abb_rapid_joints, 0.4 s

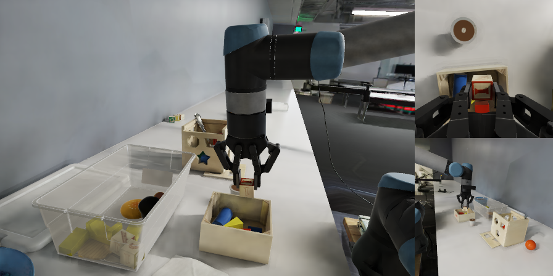R joints -183 -106 123 -102 -97 88, 339 86 116, -11 -12 -99, -99 1 11, 28. Camera 302 620 361, 23 -93 -29, -96 -26 7
MoveAbsJ [-183.0,-105.5,123.0,-101.5,-97.1,87.7], vmax, fine, tool0;
g_MoveTo 28.2;

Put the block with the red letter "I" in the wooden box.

MoveAbsJ [-182.9,-102.8,130.0,-111.1,-97.0,87.8], vmax, fine, tool0;
g_MoveTo 0.3;
